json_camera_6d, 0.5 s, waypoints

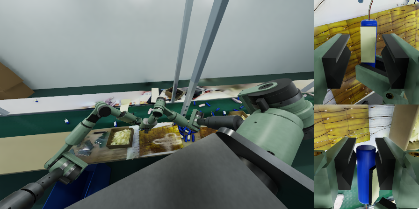R -113 208 730, -35 49 79, -94 -17 -31, 18. L -142 158 734, 53 45 72, 85 -30 -44, 31. Base. Head -24 45. Camera 811, 0 -70 -71
{"right": {"position": [-0.113, 0.208, 0.730], "rotation": [0.023, 0.853, -0.521, -0.935, -0.166, -0.313], "gripper": 0.018}, "left": {"position": [-0.142, 0.158, 0.734], "rotation": [-0.016, -0.841, 0.541, 0.846, -0.300, -0.440], "gripper": 0.031}, "base": [0.000, 0.000, 0.000], "head": [-0.416, 0.784]}

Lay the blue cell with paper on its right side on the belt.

{"right": {"position": [-0.113, 0.208, 0.730], "rotation": [0.022, 0.853, -0.521, -0.935, -0.166, -0.312], "gripper": 0.000}, "left": {"position": [-0.131, 0.164, 0.745], "rotation": [-0.004, -0.843, 0.538, 0.859, -0.278, -0.429], "gripper": 0.025}, "base": [0.000, 0.000, 0.000], "head": [-0.413, 0.784]}
